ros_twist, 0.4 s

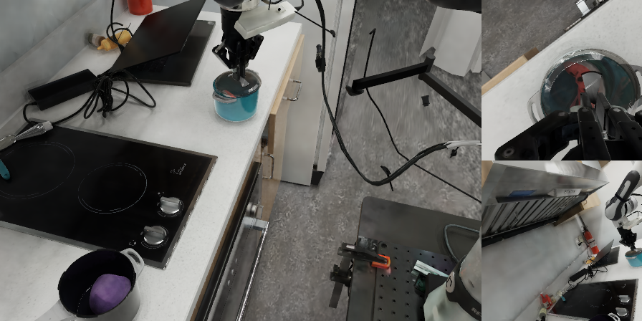R 535 -375 115, -1 3 -100, 58 81 1, 12. Camera 296 437 665, 20 -68 -70, -96 -28 0

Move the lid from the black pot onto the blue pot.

twist: {linear: {x: 0.001, y: 0.000, z: -0.001}, angular: {x: 0.00, y: 0.00, z: 0.00}}
gripper: {position: 0.000}
